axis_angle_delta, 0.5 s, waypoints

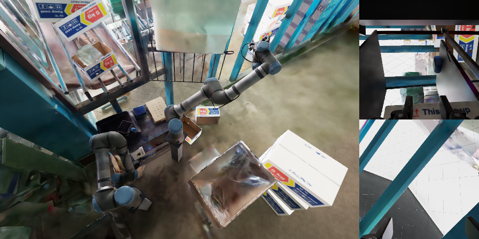R -232 -1123 1239, 34 -94 5, 73 23 -65, 87. L 212 9 414, -7 -99 -8, 0 8 -100, 36. Camera -371 214 2070, 27 -41 -87, -84 -54 0

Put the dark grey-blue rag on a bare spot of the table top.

right position: 0.5 -4.0 -33.7; rotation: 0.68 -0.73 0.09 56.7; gripper: 8.8
left gripper: 3.6
